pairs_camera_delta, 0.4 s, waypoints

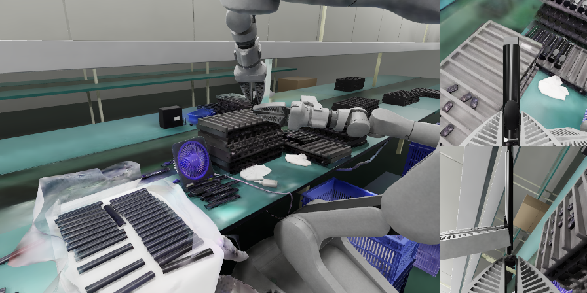R 131 -129 962, -97 -14 20, 6 68 74, 12. L 129 -168 978, 22 57 79, 95 6 -31, 19. Camera 490, 0 -93 -36

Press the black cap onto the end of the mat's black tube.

R: position x=+2 y=-7 z=+5 rotation rx=+0.2 ry=+0.1 rz=+0.2 grip=-12 | L: position x=+0 y=+0 z=+0 rotation rx=-0.1 ry=+0.0 rz=-0.1 grip=-6
